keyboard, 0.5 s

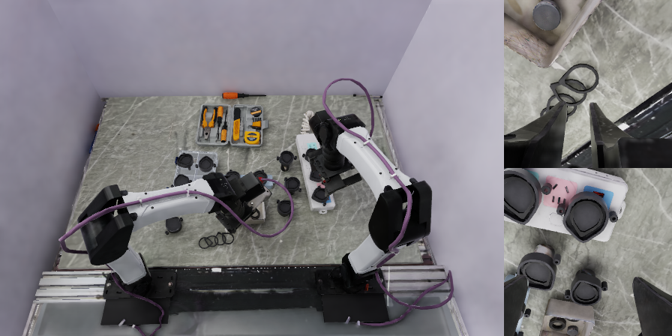R 225 812 458, 24 97 7, 33 -1 -94, 88. L -48 876 335, 17 97 16, 67 0 -74, 19. Camera 953, 1 85 52, 100 -1 0

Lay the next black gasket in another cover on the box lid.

L> a1 f18 s12 q1 x1
